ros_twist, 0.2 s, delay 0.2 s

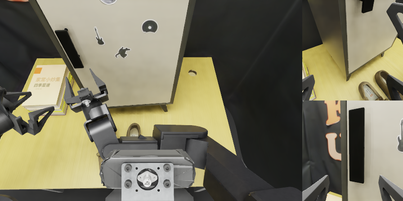R 392 202 479, 84 42 34, 45 -89 -1, 66. L 338 334 424, 79 -48 -37, -52 -85 0, 98. Camera 61 -1 886, 52 -1 -85, -1 -100 1

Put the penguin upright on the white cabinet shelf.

finished: true
